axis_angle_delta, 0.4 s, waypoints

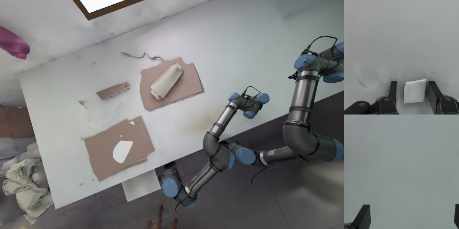R 440 -799 316, 0 0 -100, 57 -82 0, 88. L 349 -532 12, 0 1 -100, 65 -76 0, 36. Camera 409 122 1238, 8 -3 -100, -37 -93 0

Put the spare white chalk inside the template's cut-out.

right position: 0.0 0.0 0.0
left position: 0.0 0.0 0.1; rotation: -0.36 -0.66 -0.66 0.1; gripper: 0.0
